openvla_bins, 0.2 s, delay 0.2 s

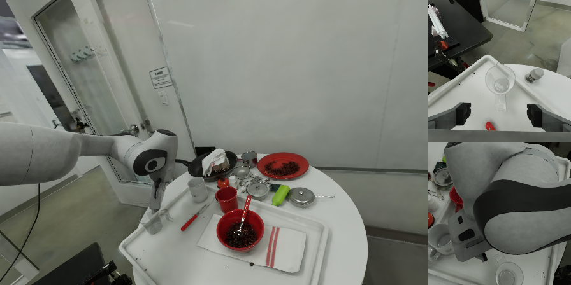R -217 226 677, -20 92 34, -9 -36 93, 77. Camera 568, -22 -90 -38

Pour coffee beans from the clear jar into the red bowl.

128 128 128 128 128 128 255
